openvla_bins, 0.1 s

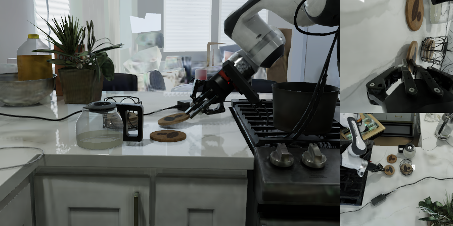R 63 -1 1225, -73 68 2, -67 -71 -22, 10. Camera 295, 1 -98 -21

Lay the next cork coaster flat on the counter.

128 127 128 128 128 128 1
